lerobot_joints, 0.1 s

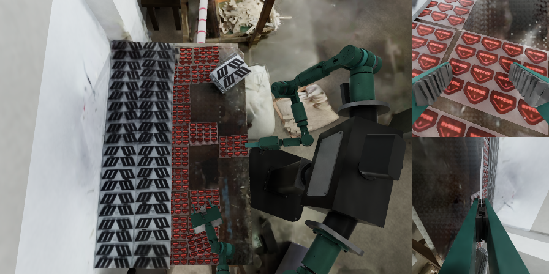R joints -64 92 -15 -94 -44 100 6, 288 -64 106, 88 33 -35, 33 12 94, 2. L joints 56 37 -9 -99 -19 27 -43, 415 311 23, 41 -48 -78, -77 -64 -1, 80. Camera 408 244 1471, 8 -20 -98, -94 -34 0
{"right_j1.pos": -64.2, "right_j2.pos": 92.3, "right_j3.pos": -15.1, "right_j4.pos": -94.1, "right_j5.pos": -43.7, "right_j6.pos": 100.0, "right_j7.pos": 5.9, "right_grip.pos": 2, "left_j1.pos": 56.1, "left_j2.pos": 37.5, "left_j3.pos": -8.7, "left_j4.pos": -99.1, "left_j5.pos": -18.8, "left_j6.pos": 26.6, "left_j7.pos": -42.5, "left_grip.pos": 100}

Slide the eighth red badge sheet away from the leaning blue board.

{"right_j1.pos": -63.1, "right_j2.pos": 91.2, "right_j3.pos": -14.4, "right_j4.pos": -94.1, "right_j5.pos": -42.7, "right_j6.pos": 98.6, "right_j7.pos": 6.4, "right_grip.pos": 0, "left_j1.pos": 55.7, "left_j2.pos": 38.9, "left_j3.pos": -8.4, "left_j4.pos": -100.1, "left_j5.pos": -18.7, "left_j6.pos": 29.5, "left_j7.pos": -43.0, "left_grip.pos": 100}
